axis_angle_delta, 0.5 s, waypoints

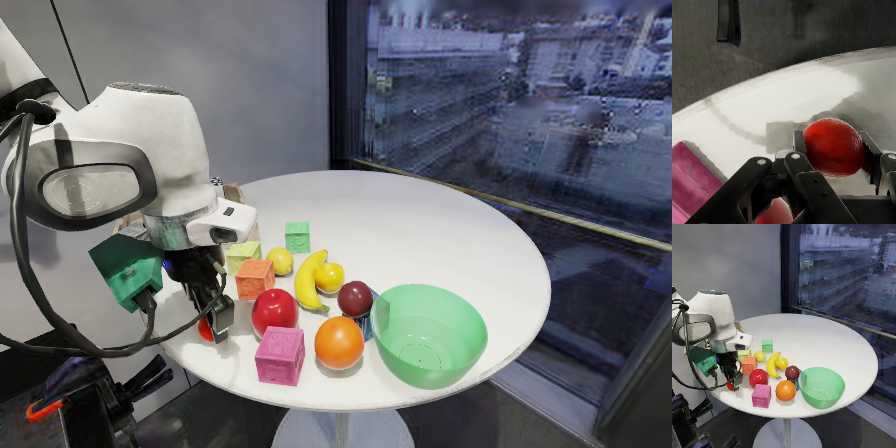R 360 -30 22, 0 0 -100, -1 100 0, 41. Camera 253 -419 400, 60 63 -48, 72 -69 -1

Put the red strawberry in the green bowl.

position: 0.0 -0.1 1.9; gripper: 0.1
